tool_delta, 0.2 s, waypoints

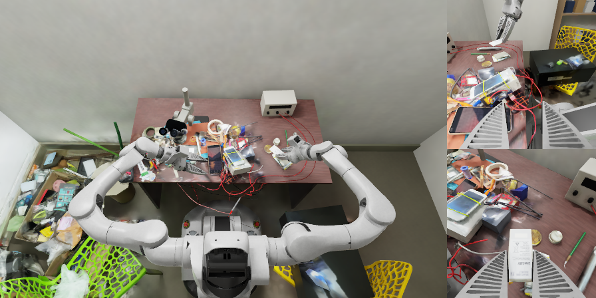R 338 1244 654, -38 83 41, 72 -1 69, 42. L -73 1198 548, 79 62 1, 0 0 -100, 60. Camera 1388, 2 88 48, 100 -2 0

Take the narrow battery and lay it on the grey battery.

R426546561493500513488 L498501500500500500502
